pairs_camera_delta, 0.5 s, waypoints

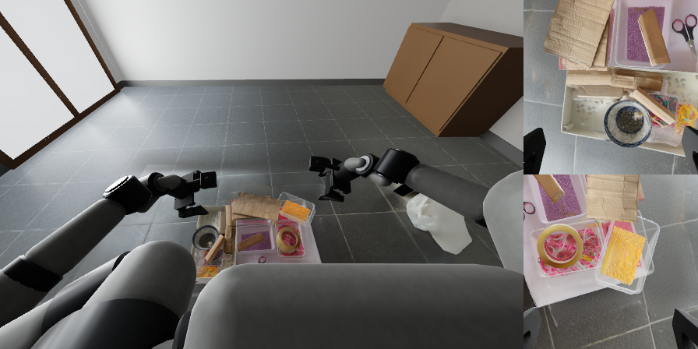R 202 39 617, -39 43 82, 18 -83 52, 89. L -188 83 599, 41 41 81, 17 84 -51, 89. Base. Camera 1065, -1 -69 -72

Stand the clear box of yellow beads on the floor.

R: position x=+1 y=+84 z=+88 | L: position x=+0 y=+80 z=+86 rotation rx=+0.3 ry=+0.1 rz=-0.1 | base forward=+0 left=+0 turn_left=+0.0
